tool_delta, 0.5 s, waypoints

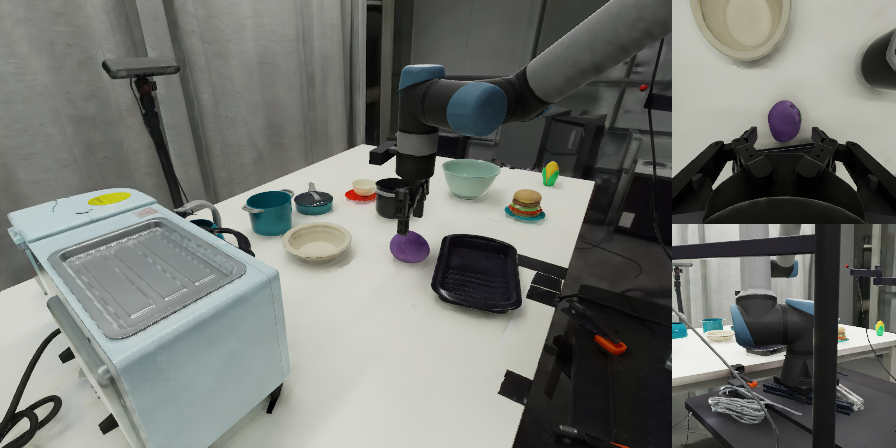R 148 345 667, 0 100 0, 51 0 86, 85. Camera 435, -1 46 89, 100 3 0

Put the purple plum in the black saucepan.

R499500543500500500499
